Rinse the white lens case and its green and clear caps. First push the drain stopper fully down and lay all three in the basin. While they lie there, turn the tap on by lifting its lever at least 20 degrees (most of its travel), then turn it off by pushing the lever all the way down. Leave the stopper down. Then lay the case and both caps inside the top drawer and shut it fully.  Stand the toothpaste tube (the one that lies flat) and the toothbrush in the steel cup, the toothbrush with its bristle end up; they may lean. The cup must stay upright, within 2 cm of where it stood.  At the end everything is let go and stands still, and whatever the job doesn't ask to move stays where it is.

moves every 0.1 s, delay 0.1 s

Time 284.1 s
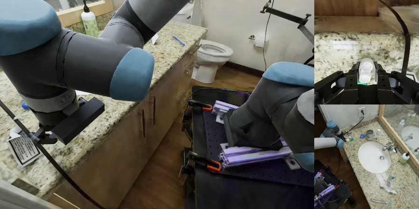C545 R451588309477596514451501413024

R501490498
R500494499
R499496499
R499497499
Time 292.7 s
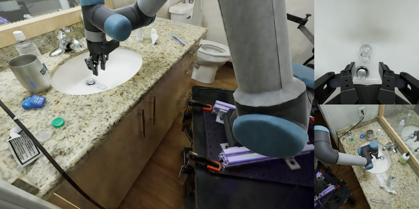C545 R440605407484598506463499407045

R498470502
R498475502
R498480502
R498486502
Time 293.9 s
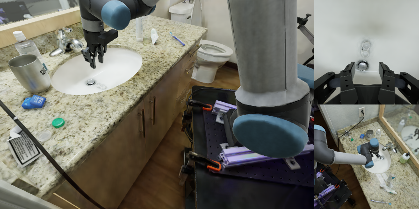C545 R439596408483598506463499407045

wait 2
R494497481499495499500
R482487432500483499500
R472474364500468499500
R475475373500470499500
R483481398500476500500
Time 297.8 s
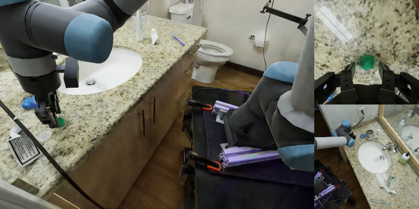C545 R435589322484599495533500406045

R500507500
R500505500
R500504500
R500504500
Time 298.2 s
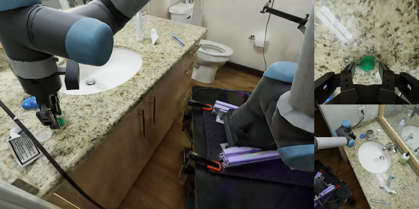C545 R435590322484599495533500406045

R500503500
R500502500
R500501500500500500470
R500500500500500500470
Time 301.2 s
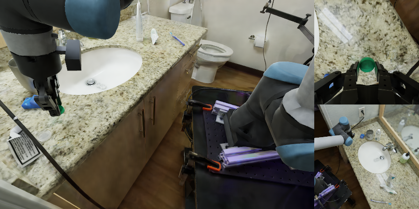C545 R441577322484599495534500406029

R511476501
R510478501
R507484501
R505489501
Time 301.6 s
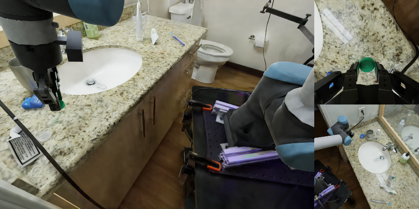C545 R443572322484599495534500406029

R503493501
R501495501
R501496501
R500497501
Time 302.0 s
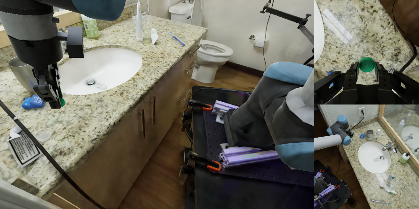C545 R444571322484599495534500406029

R500497501
R500498500
hold
hold
hold
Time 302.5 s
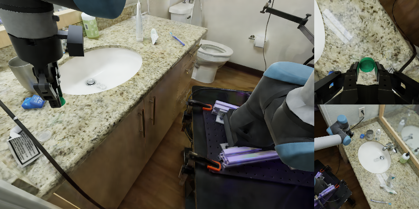C545 R444570322484599495534500406029

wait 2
R494506513500504499490
R482522548502513498490
R469546601505526497490
R472543595504524497490
R470566640507535496490
R479553611505528497490
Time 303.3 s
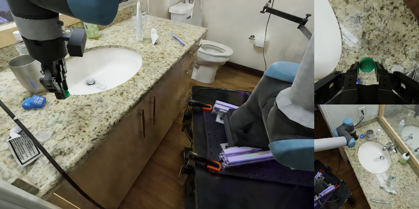C545 R438577339485599499519502402029

R486575652507537496490
R493560620506529496490
R497546591504522497490
R508563619506529496490
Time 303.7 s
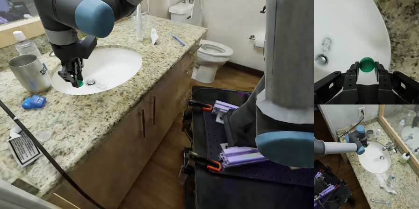C545 R434592370489599508492507401029

R509550592504523497490
R522571626506531496490
R520556598505524497490
R529564608505527497490
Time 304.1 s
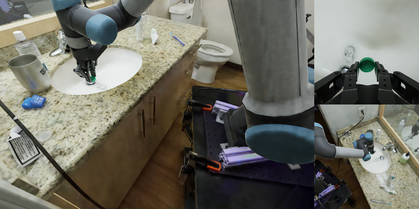C545 R436605395494599514472511405029

R529556592505524497490
R523543568503518498490
R516529545502512498490
R509517525501506499490
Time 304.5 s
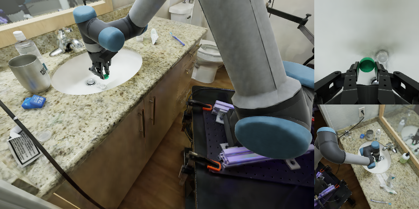C545 R442618417500598518454516413029

R505510513501503499490
R502506506
R501504503
R500503502
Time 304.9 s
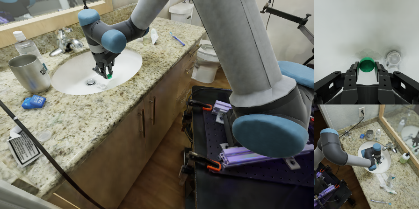C545 R444621421501598519451517414029

hold
hold
hold
hold
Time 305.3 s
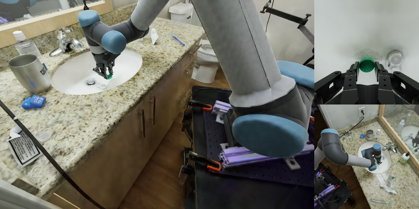C545 R444622422501598519451517415029

hold
R500503499
R500507499
R500511499
R500513499
R501513499
R501512499
R501510498
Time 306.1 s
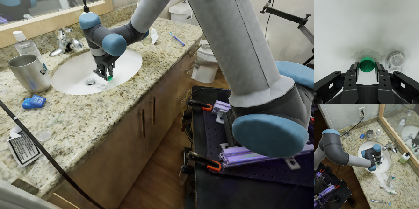C545 R444624422501598519451517415029

R501508498
R501507498
R501505498
R501504498
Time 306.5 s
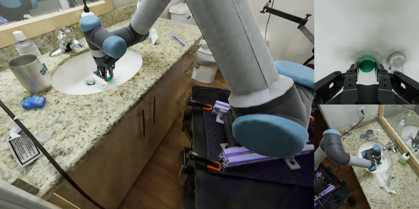C545 R444626422501598519451517415029

R501503498
R501502498
R501502498499500500515
R501501498499500500515
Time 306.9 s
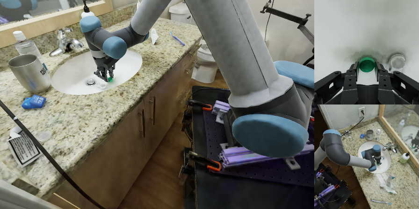C545 R444626422501598519451517415029

R501500499500500500515
R501499499500500500515
R501493500500500500513
R500487500
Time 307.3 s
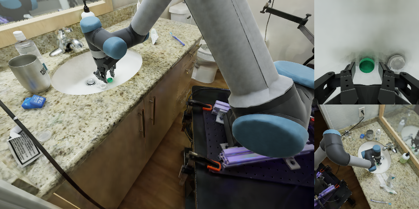C545 R444627421501598519451517415044

R499480501
R499479501
R499482501
R499486502
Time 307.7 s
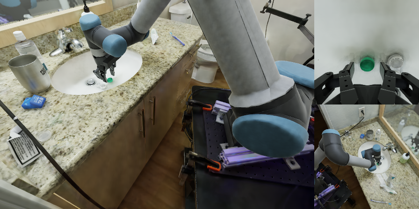C545 R444624421501598518451517415049

R499490502
R499493502
R499494502
R499496501
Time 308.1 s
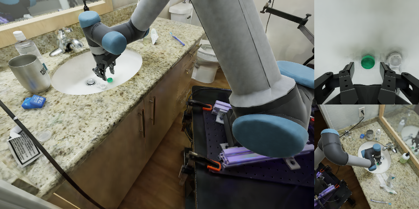C545 R444622421501598518451517415049

R499498501
hold
hold
hold
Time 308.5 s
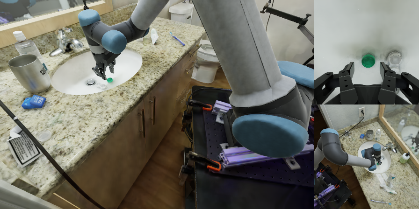C545 R444621421501598519451517415049

hold
R497490489499495500500
R492464461496484501500
R489431422492469503500
R492405386489456504500
R495419400491462504500
R503418394491460504500
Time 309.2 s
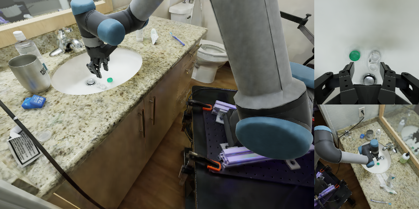C545 R441607407496599513469511406049

R507435411493467504500
R507454434495476503500
R506472456496484502500
R505486475498491501500
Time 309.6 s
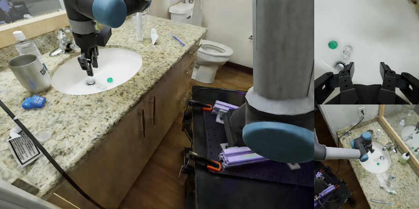C545 R442590386489599505497505400049

R503494486499495500500
R503498492
R502500495
R502501496
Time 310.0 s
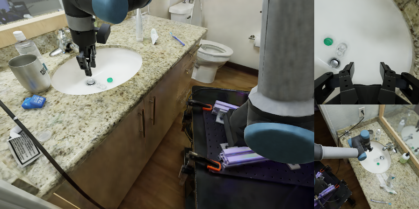C545 R442587382488599504502504400049

R501502498
hold
hold
hold
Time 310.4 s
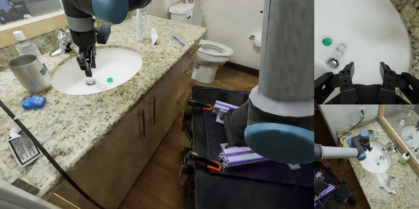C545 R443588381489599503503504400049

hold
R497500494499497501500
R490499474497489502500
R481497445495475504500
R473493412492461507500
R470490381490448510500
R476490400492456509500
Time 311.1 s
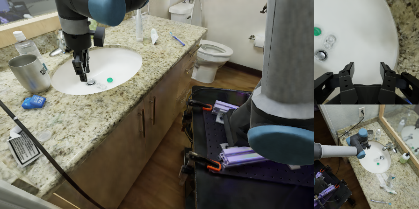C545 R439587369486599497521500402049

R479487386491451510500
R484485379491449512500
R489483372491447513500
R493486399493458511500
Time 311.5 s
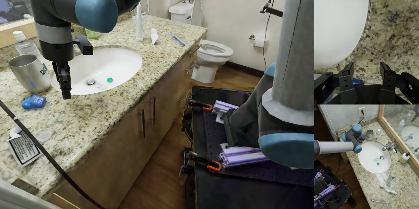C545 R433585342482597483558497419049

R497486410493463511500
R500489432495472508500
R501492454496481506500
R501494471498488504500
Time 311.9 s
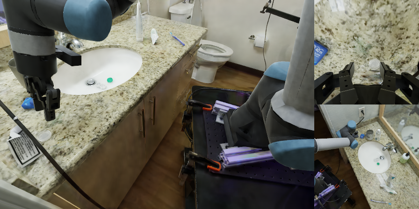C545 R432582319481594471582499442049

R501496485499493502500
R500497493499497501500
R500498497
R500498498
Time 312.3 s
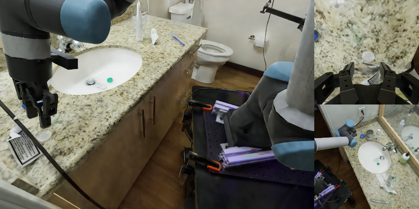C545 R432581314481593468586500449049

hold
hold
hold
hold
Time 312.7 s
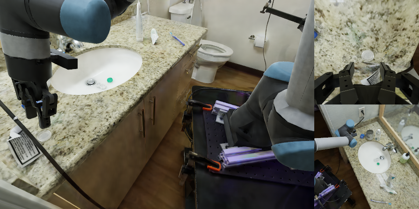C545 R432581313481593467586500449049

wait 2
R499506499
R498512497
R497517495
R497522493
R497525492
R498526492
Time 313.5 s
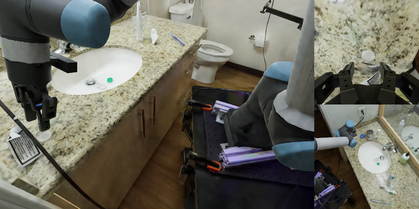C545 R431583312481593467586500449049

R498525492
R499521494
R499518495
R500514497
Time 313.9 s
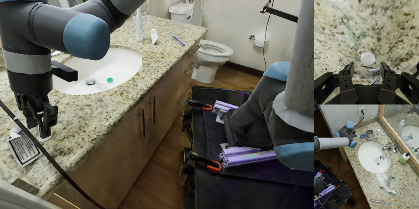C545 R431588310481593467586500449049

R500511498
R501509499
R501507499
R501506500
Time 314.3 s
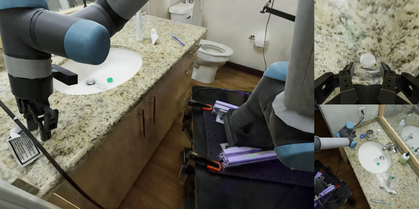C545 R430590310480593467586500449049

R501505500
R501505500
R501503500
R501502500500500500466
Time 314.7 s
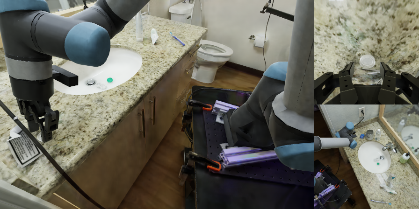C545 R430591310481593467586500449049

R500501500500500500466
R500500500500500500466
hold
R500499500500500500480
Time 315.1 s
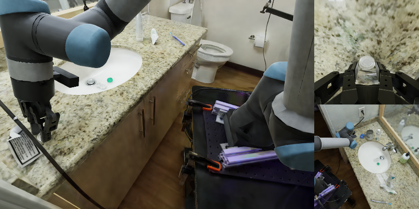C545 R431591309481593467586500449032

R500498500500500500486
R500498500500500500486
R500498500500500500486
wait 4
R500493502
R501487504
R502482506
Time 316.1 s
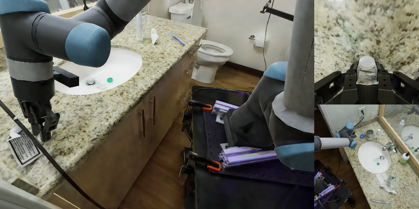C545 R431591309481593467586499449029

R503478508
R503477509
R503476509
R503475509
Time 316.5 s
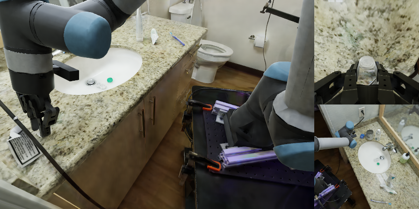C545 R432587311482593467586499449029

R502478508
R501483506
R500488504
R499493503
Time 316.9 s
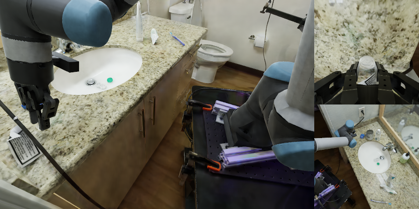C545 R433582312482593468586499449029

R498495502
R498497502
R498499501
hold
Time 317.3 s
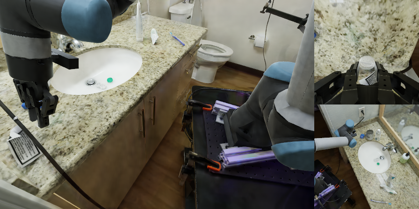C545 R433580313481593467586500449029

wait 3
R500502505500503499490
R500502520500511498490
R501502542500522496490
R502503565499535494490
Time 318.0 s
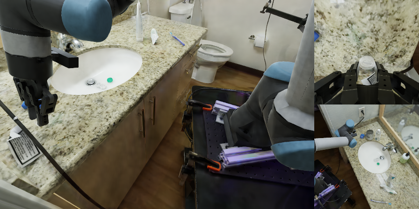C545 R432580315480593468584500446029

R506503584498546493490
R509502595498553492490
R513502596497554493490
R515502588497550494490
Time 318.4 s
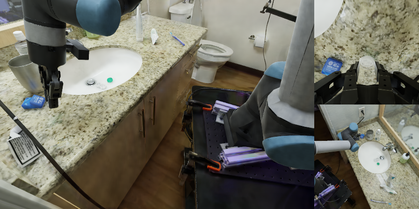C545 R433580333475594475561495421029

R514501569497540495490
R511501546498527497490
R508501527499516498490
R505501514500508499490
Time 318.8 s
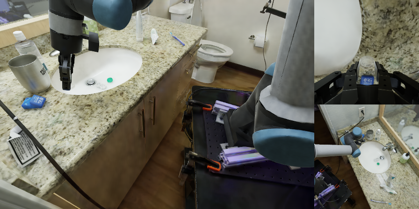C545 R435580351471594482530491405029

R504501506500504499490
R503501502
R503501501
R503501500
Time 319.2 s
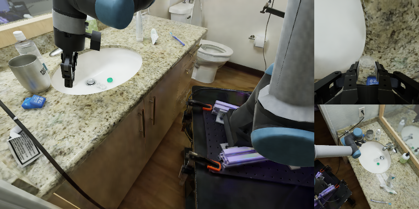C545 R436580353471594483526491404029

R502501499
hold
hold
hold
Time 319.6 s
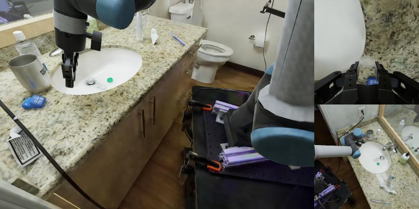C545 R436581353471594484525491404029

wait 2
R497504505500502500490
R492515519499509500490
R485532539498519499490
R479551562497530498490
R477569582497540498490
R478583595496547498490
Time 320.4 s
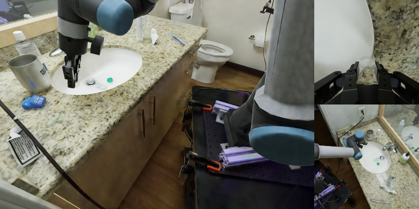C545 R434587361470594486512489401029

R484568577497538499490
R489572578497540500490
R494571575496539500490
R498569571497537501490
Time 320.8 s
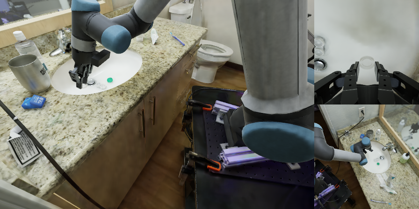C545 R430605380468595494477486404029

R500557558497531501490
R501540541498521501490
R500525525499513500490
R500514514499507500490
